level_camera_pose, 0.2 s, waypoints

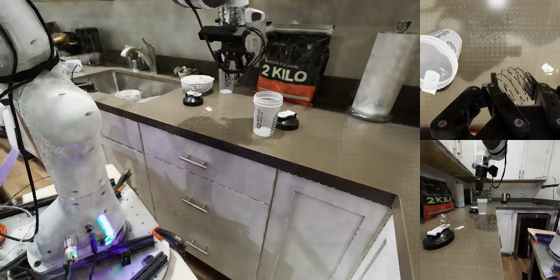R 80 199 747, 7 99 13, -85 -1 52, 42. Camera 368, 0 51 86, 100 0 0
R520550437507599513415499552042

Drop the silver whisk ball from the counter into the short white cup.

R529546432509599514415500553002
